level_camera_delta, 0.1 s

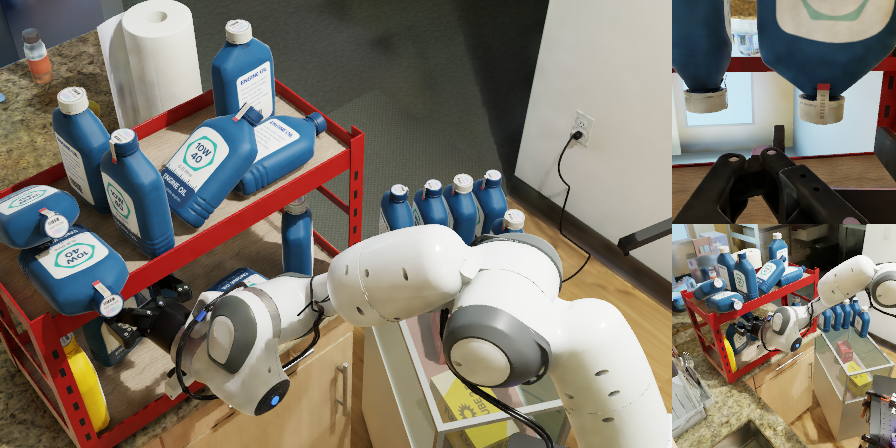R -351 1083 902, -76 6 64, -65 0 -76, 68. Camera 1315, 0 72 70, 100 0 0

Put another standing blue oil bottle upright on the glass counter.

R471505524500500500499
